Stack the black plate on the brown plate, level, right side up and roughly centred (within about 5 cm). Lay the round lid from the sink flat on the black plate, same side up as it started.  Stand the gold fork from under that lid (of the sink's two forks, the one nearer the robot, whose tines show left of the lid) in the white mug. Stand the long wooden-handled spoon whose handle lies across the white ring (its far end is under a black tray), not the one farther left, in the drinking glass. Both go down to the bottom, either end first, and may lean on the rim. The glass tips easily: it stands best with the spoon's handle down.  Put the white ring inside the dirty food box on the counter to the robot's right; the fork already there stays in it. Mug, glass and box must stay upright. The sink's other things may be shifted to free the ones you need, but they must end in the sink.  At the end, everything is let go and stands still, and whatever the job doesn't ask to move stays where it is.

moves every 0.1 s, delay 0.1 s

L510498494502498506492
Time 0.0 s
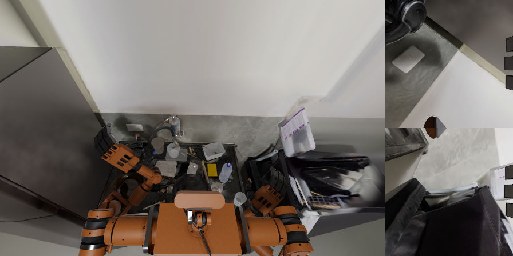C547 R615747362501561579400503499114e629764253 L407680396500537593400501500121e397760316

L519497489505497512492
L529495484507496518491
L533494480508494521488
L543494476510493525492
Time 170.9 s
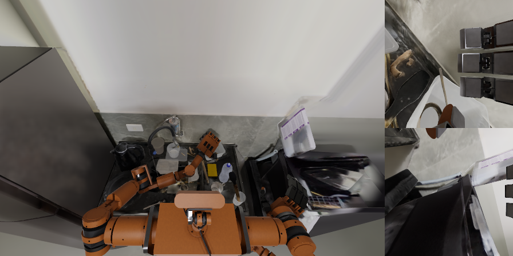C547 R628735342501561579400502499114e637747230 L535753431476591534480461590025e428733344

L466494462
L466493463
L467493463
L472495469
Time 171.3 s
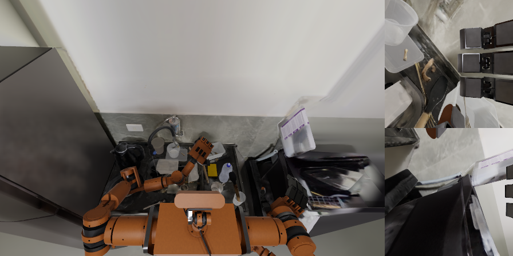C547 R628735342501561579400502499114e637747230 L520749413477591533480462590025e409738344

L478496478
L488498488
L497500497
hold
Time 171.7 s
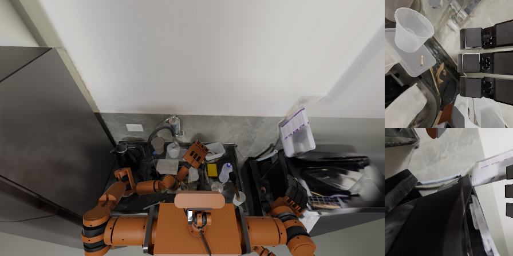C547 R628735342501561579400502499114e637747230 L514748407477591533479462590025e402738343

hold
hold
hold
hold
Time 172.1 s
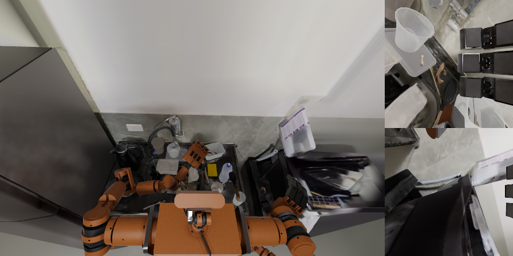C547 R628735342501561579400502499114e637747230 L514748407477592533479462590025e402739343

hold
hold
hold
hold
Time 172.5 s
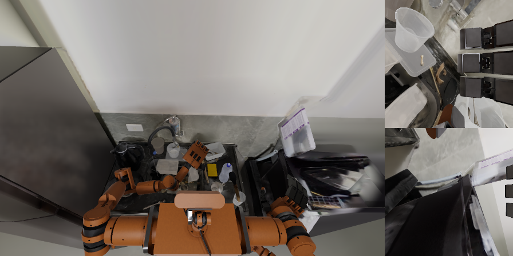C547 R628735342501561579400502499114e637747230 L514748407477592533479462590025e402739343

hold
hold
hold
hold
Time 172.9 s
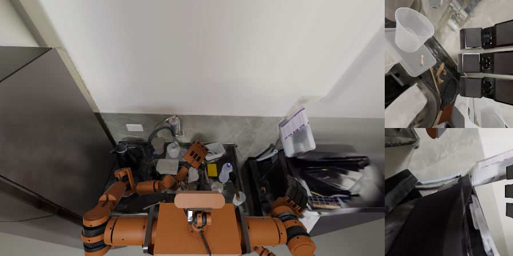C547 R628735342501561579400502499114e637747230 L514748407477592533479462590025e402739343

done
